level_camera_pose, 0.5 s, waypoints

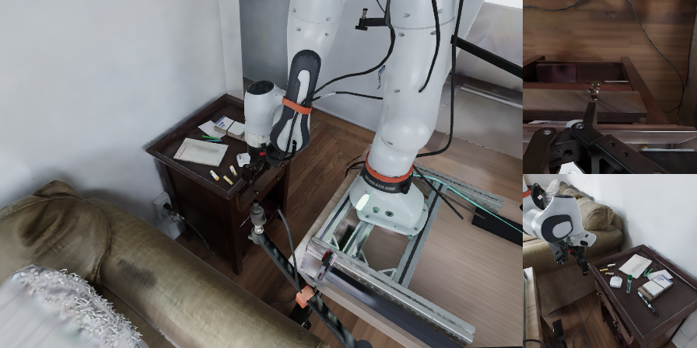R -6 760 702, -1 100 0, -57 0 -82, 88. Camera 1090, 0 73 69, 100 0 0
R498690425499600500443500418088

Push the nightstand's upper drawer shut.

done
